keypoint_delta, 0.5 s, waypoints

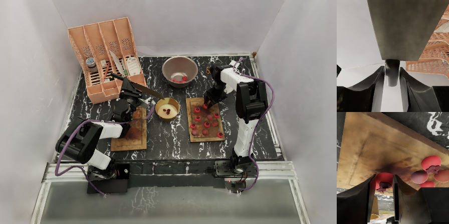R 218 924 557, 0 100 -3, 51 -3 -86, 27. L -206 745 577, 12 -4 99, -31 95 8, 22. Camera 971, -1 88 48, 100 1 0

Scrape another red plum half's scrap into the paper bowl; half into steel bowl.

R425437503488498498472500500 L499500499509480499496521502
